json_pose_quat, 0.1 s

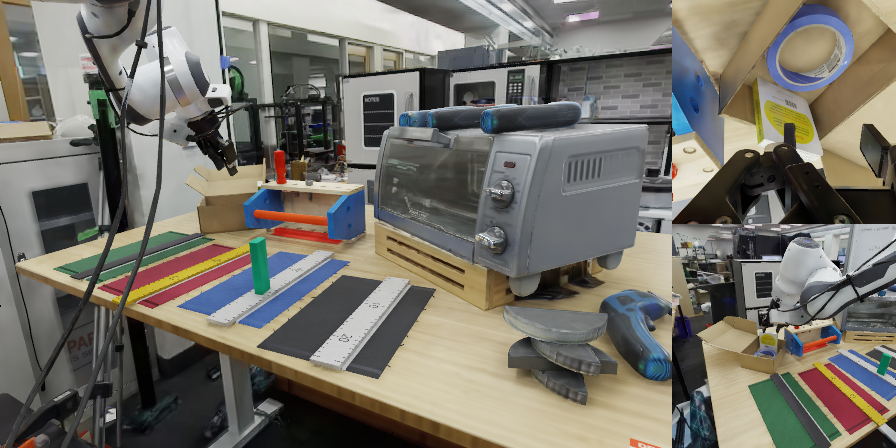R 745 404 156, 48 8 -87, 17 97 18, 48. Camera -16 -410 305, 81 52 -28, 53 -85 -5
{"arm": {"position": [0.745, 0.404, 0.156], "rotation": [0.242, 0.105, 0.962, 0.069], "gripper": 0.048}}

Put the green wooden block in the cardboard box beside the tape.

{"arm": {"position": [0.694, 0.352, 0.155], "rotation": [0.228, 0.085, 0.968, 0.056]}}
